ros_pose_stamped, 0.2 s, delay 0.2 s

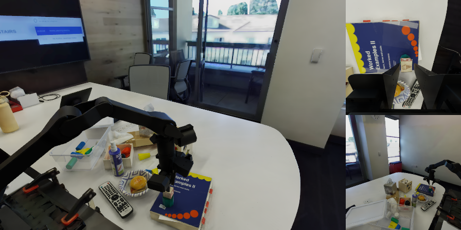R 396 -289 134, -4 -10 -99, -100 -8 5, 32. Camera -10 -533 640, 79 44 -43, 48 -87 -1
pose: {position: {x: 0.3961, y: -0.2886, z: 0.1335}, orientation: {x: 0.735, y: -0.675, z: 0.018, w: 0.052}}
gripper: {position: 0.0320}

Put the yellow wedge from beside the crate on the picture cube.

pose: {position: {x: 0.3972, y: -0.2885, z: 0.1365}, orientation: {x: 0.736, y: -0.675, z: 0.019, w: 0.053}}
gripper: {position: 0.0360}
